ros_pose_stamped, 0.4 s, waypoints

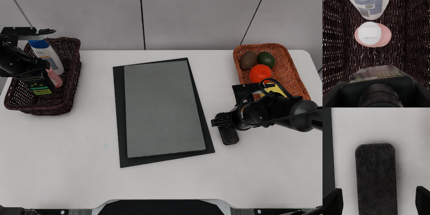R 295 -221 61, 30 4 -95, 15 -99 1, 74. L 412 386 155, 29 -1 -96, 1 -100 1, 63. Camera -3 2 688, 49 0 -87, 0 -100 0
right_pose: {position: {x: 0.2947, y: -0.2214, z: 0.0608}, orientation: {x: -0.985, y: -0.076, z: -0.155, w: 0.008}}
right_gripper: {position: 0.0737}
left_pose: {position: {x: 0.4122, y: 0.3863, z: 0.1549}, orientation: {x: 0.989, y: 0.006, z: 0.146, w: 0.005}}
left_gripper: {position: 0.0627}

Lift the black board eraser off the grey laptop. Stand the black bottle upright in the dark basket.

right_pose: {position: {x: 0.2946, y: -0.2214, z: 0.0612}, orientation: {x: -0.985, y: -0.076, z: -0.155, w: 0.008}}
right_gripper: {position: 0.0746}
left_pose: {position: {x: 0.4177, y: 0.3888, z: 0.1372}, orientation: {x: 0.988, y: 0.011, z: 0.155, w: 0.000}}
left_gripper: {position: 0.0224}
